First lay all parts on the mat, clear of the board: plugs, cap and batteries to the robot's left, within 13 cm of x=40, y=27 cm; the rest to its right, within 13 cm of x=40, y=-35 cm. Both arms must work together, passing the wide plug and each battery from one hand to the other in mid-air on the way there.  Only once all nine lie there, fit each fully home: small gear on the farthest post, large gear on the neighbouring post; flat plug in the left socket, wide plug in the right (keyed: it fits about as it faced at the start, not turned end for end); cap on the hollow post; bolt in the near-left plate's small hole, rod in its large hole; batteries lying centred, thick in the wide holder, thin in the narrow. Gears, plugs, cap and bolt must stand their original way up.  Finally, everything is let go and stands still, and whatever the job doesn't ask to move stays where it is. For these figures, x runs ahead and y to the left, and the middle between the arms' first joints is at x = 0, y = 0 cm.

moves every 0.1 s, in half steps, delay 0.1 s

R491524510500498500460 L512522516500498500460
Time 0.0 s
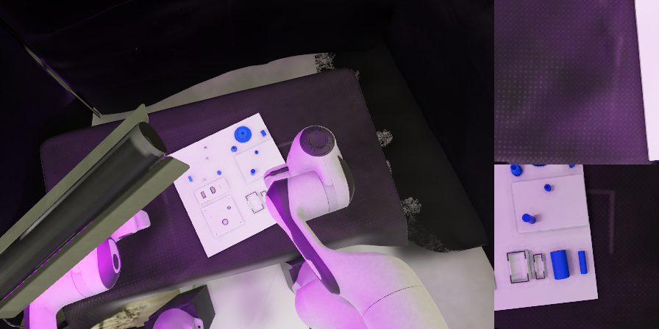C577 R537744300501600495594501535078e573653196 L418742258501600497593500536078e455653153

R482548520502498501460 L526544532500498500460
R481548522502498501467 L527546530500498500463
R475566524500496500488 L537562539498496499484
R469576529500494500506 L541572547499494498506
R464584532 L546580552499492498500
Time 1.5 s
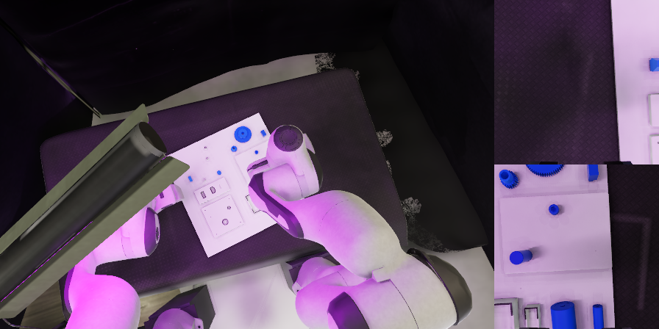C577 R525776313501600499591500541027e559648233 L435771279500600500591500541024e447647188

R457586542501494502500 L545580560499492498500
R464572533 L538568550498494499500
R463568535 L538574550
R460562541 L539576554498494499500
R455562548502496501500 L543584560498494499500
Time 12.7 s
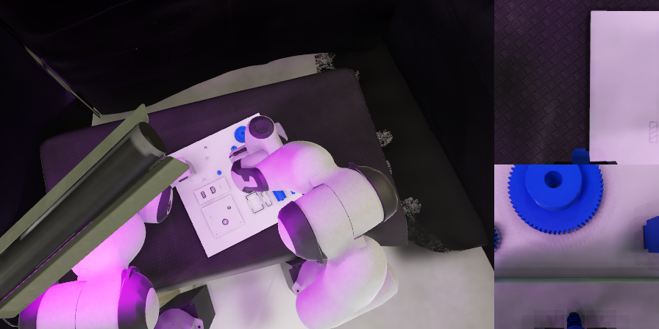C577 R510803331499600502589500545012e542662267 L436796297499600499589501546009e438658223

R501454498 L434498432
R515440492 L433514434
R527428487 L437528437
R527442487 L455524452
R549454482 L474532468
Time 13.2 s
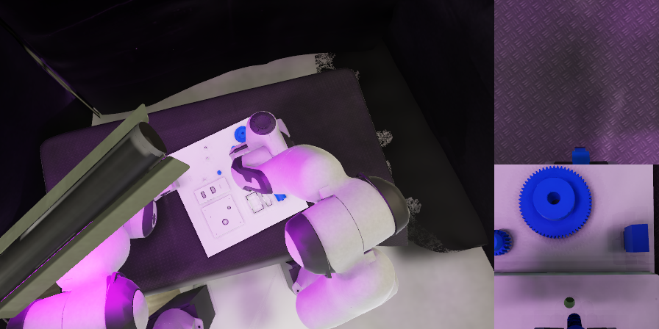C577 R512794331500600502590499544012e546658261 L423799287499600499588501547009e434657221

R569468478 L490540483
R584478474496496501490 L496546491
R595486473496494501490 L498546493
R595490473498494501490 L497544495
R595494471498494501490 L498538499
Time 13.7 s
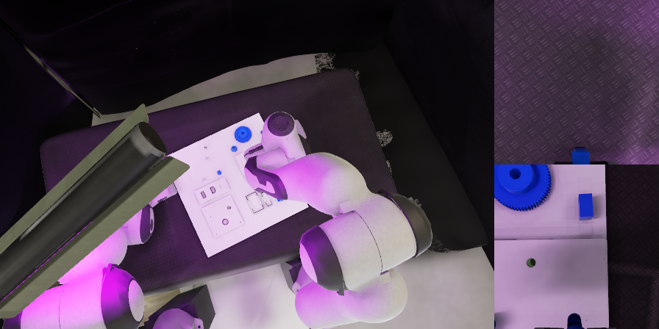C577 R527790327501600501590499544012e552653254 L422805284500600499588500547009e432659224

R564494479 L498528501
R564502480501496504490 L497520503
R566510481501496504490 L496516505
R578516480503496505490 L496514505
R577538484503496505490 L497514503
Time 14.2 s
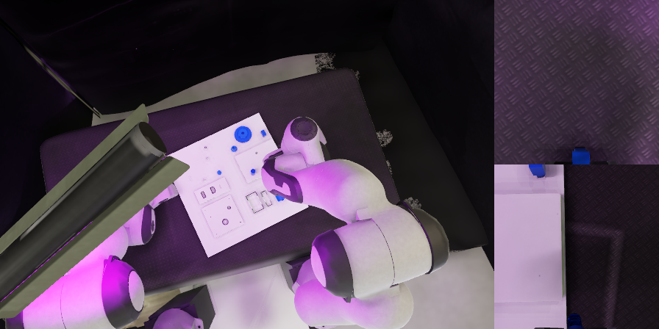C577 R541791323501600499590499544012e556652252 L422808284501600499589500547009e431661226

R566552487503494503490 L497514503
R548556493501494502490 L497514503
R525564499 L495512503
R511566505 L495512503
R504562509 L497512503
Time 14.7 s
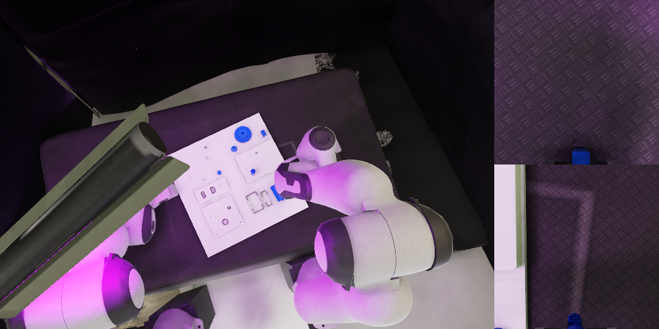C577 R550798320500600500590500544012e557653256 L422809284501600499589500546009e431662227

R499554512 L498510501
R498548514 L498510501
R495542517 L498508501
R495538517 L498508501
R495536517 L498508501
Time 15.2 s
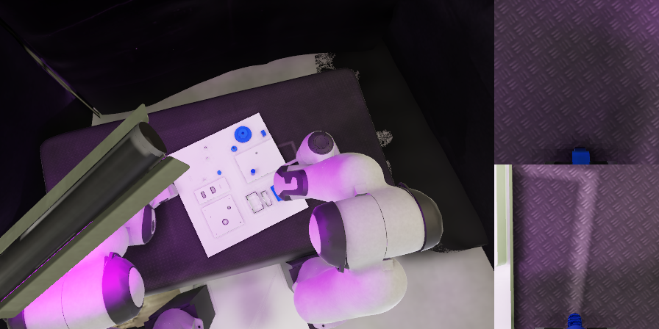C577 R551804319501600500589500545012e556657262 L422809284500600499589500546009e431662228

R495532517 L498506501
R497530518 L499504502
R498528516 L499504502
R498526516 L500504500
R496524515 L500504500
